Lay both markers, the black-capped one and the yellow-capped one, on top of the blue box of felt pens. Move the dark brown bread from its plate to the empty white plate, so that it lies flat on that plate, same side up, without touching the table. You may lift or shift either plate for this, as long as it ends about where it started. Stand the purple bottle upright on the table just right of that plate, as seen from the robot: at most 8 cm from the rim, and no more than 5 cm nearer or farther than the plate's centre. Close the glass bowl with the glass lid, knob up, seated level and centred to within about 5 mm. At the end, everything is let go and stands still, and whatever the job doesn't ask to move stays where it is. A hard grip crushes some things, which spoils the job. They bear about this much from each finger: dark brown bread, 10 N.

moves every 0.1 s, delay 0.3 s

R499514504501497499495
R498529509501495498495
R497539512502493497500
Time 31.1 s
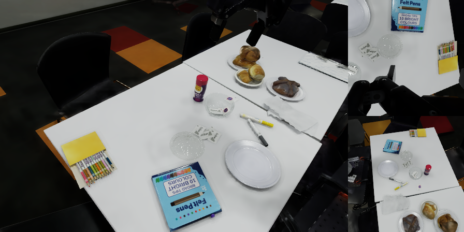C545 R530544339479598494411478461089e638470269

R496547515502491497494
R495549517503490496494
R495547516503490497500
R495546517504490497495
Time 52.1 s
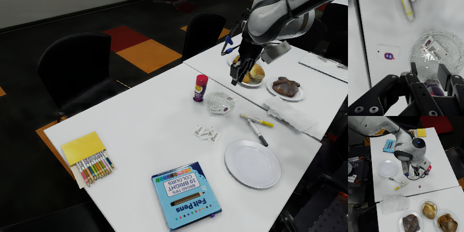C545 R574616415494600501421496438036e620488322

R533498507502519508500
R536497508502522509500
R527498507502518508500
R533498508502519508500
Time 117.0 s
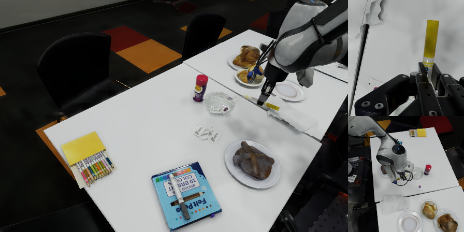C545 R589622394500600502448502415014e622480311

R477498450497510499490
R475499450498510499490
R476499453498509499490
R475501454499509500490
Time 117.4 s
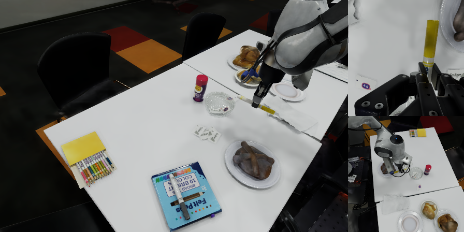C545 R580620383500600501440501420014e622477305

R475502455500509500490
R477503458500509500490
R476503457500509500490
R475504457500509501490
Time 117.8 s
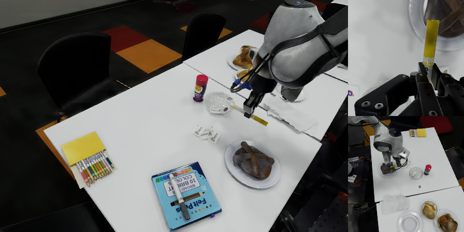C545 R571621372501600500432501426014e619477302

R476504459500509501490
R475505459500509501490
R475506459500510500490
R476507461500509500490
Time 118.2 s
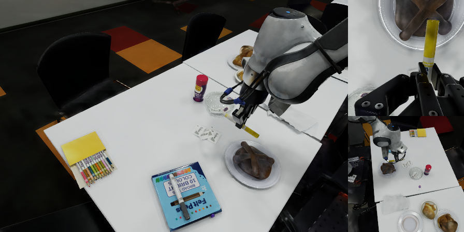C545 R562623361501600500426500433014e617477299

R475509460500509500490
R474510460500510500490
R475511462500509500490
R474511461500509500490
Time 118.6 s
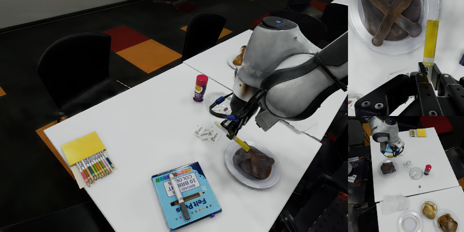C545 R553625351500600500420500440014e614477297

R473511462500510500490
R474510464500509499490
R472511464499509499490
R470511464499509500490
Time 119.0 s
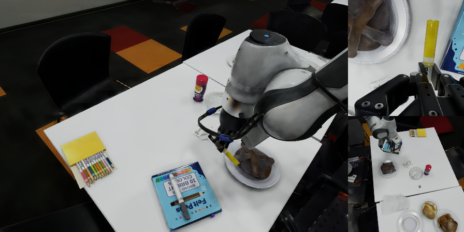C545 R544628340500600501415500448014e610478296

R470511466499509500490
R471516467500510500490
R472519468500510499490
R474521471500509499490
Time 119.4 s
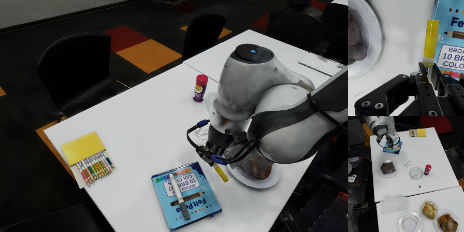C545 R536630329500600500410500456014e605480294

R481517479499507499490
R488520488499504499490
R494520495
R497521498
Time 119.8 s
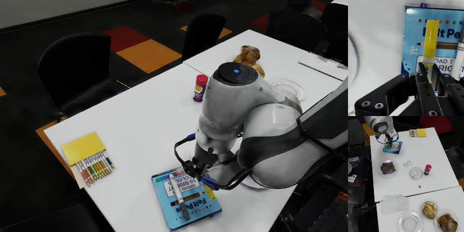C545 R528635320500600500407500464014e599483294

R498520498
R498517498
R498514498
R498512498
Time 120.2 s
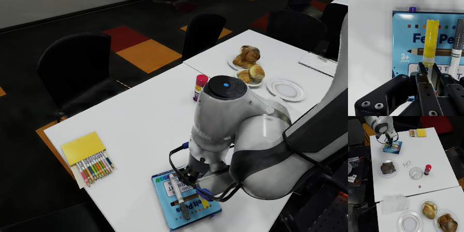C545 R526641319500600500406500465014e595486295

R498511498
R499511498
R499509499
R500506499
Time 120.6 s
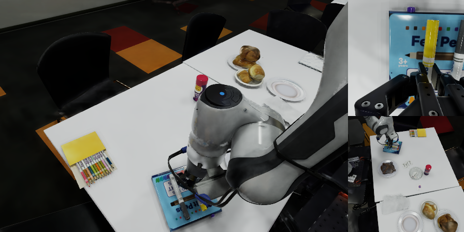C545 R526644318500600499406500466014e592489296

R500504500
hold
hold
hold
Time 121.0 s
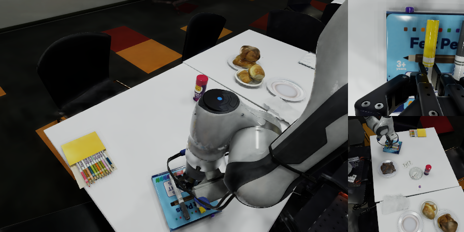C545 R525646318500600499406500466014e590490296

hold
hold
hold
hold
hold
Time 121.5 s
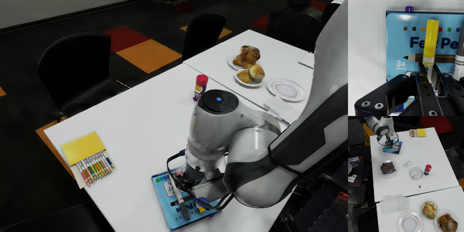C545 R525647318501600500406500466014e590490296

hold
R501499500500501500522
R501499500500501500522
R501499499500501500522
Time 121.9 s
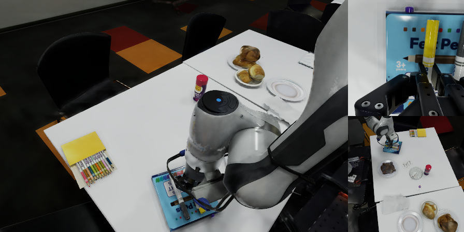C545 R525647318501600500406501466014e590490296

R501499499500500500512
hold
hold
hold
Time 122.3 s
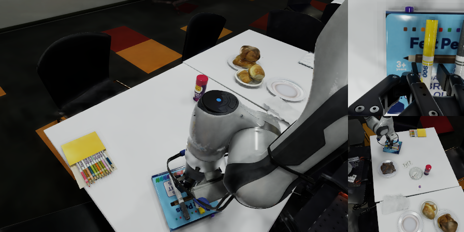C545 R525647318501600500406501466036e590490296

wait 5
R501479504
R502458508
R504448525500500500505
R509445540500500499505
R513456549499499499507
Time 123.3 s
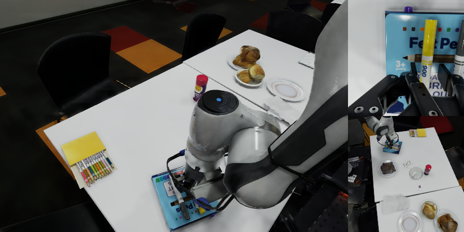C545 R525645319500600500406500466036e592489296

R514470552
R512482547497498499500
R508488544497498499505
R505490543497498499505
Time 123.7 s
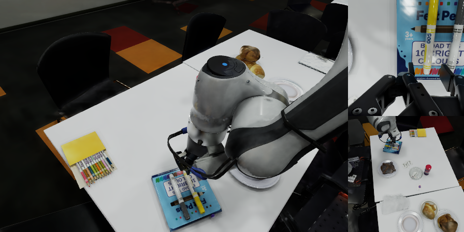C545 R526631331500600503405501467045e599483295

R503490542497498499500
R502490544496498499500
R501491545496498499500
R500493545496498499500
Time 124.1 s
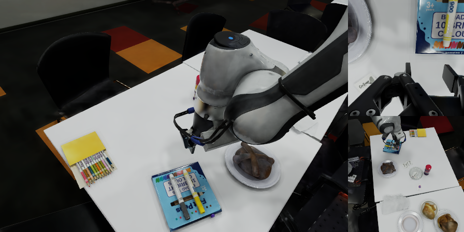C545 R530627345500600503406501467050e603483299

R500494546496498500509
R500495546496498500509
R500496545496498500506
R500496546496498500500
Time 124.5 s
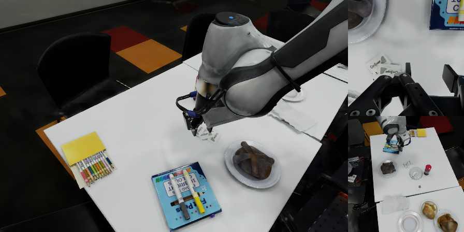C545 R532623359500600504406502467053e604483302

R499496547496498500500
R498496546496498500500
R498496547496498500508
R498496547495498500508
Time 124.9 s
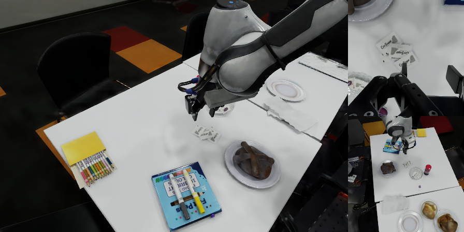C545 R534620372501600504406502467059e604485306

R498496546495498500506
R498496547495498500505
R498496548496498501505
R497497547496498501500
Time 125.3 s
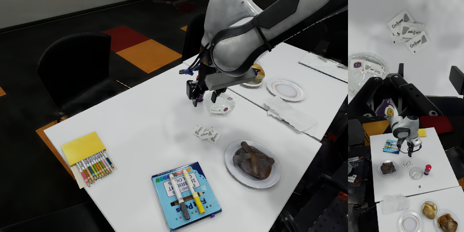C545 R536617386501600504406503467067e604488311

R498498548495498501505
R498498548495498501505
R497498548495498502500
R497499549496497502500
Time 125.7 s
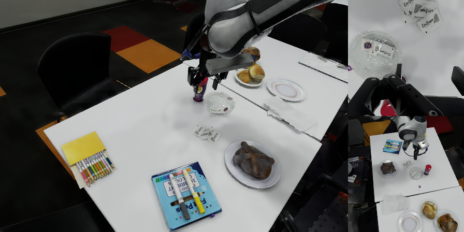C545 R537614399502600504406503467074e603492316

R497499549496497502500
R496500546495497502500
R495502535495498502500
R494503530495498502508
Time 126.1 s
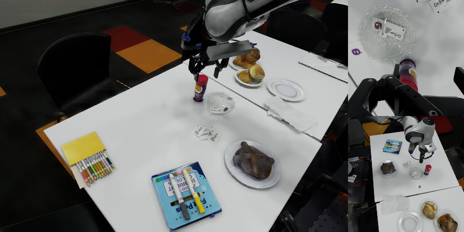C545 R539612413502600504406504467077e602497322

R494503526496498502508
R494503523496497502505
R495503521496497502500
R496503518496497503500
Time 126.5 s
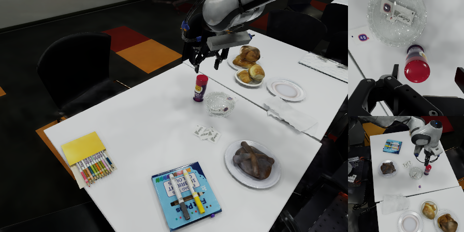C545 R540610423503600503406504467086e601502327

R496503516496498503500
R496504514495498503500
R496504512495498503500
R496504512495498503500
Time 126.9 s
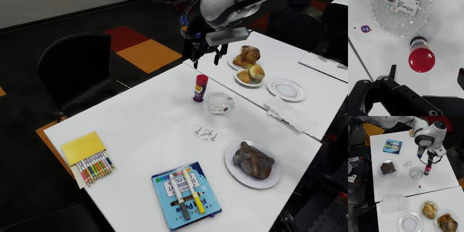C545 R540610428503600504406504467085e601505330

R496504511496498503500
R496504508496497503500
R496505505496497503500
R496505502496497503500
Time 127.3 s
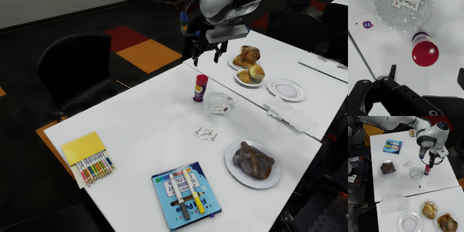C545 R540609431503600503406504467085e600508332

R497505501496498502500
R497505501495498502500
R497505501495498502500
R497504502496498503500
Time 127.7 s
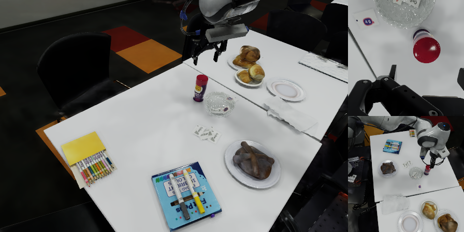C545 R540609432503600504406504467085e600509333

R498504502498499502500
R498502501
R498500499
R497499498
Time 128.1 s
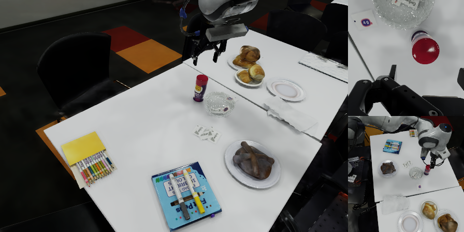C545 R540610432501600500406501465085e600511334

R499498498
R500499498
R502499499
R502499499
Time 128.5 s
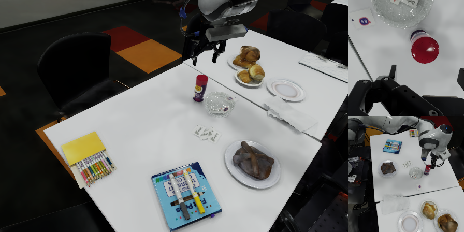C545 R539611432501600500406501465085e600512334

R502499499
R502499499
R501499498
R501499498
R501499498
R501499498
R501499498
R501499498
R501499498
R501500498
R502514493
R503528488
R502530489
R501536493
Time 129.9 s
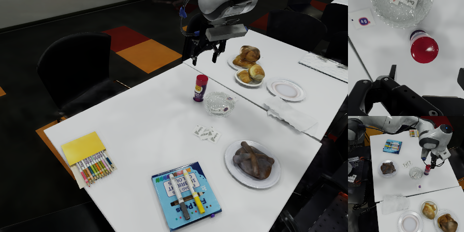C545 R539611432501600499406501465085e600512334

R499539497
R498539501
R496540504503501501500
R495537506503501501500
